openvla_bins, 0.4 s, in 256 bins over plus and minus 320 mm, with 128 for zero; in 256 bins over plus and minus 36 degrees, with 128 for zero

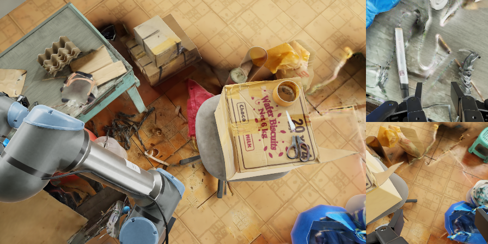R 584 248 712, 20 -23 95, 90 42 -9, 87. L -653 -24 1247, -1 22 98, 37 -91 21, 37. Camera 1297, 0 -22 -97

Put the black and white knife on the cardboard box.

128 128 128 128 128 128 254 120 141 130 128 127 121 105
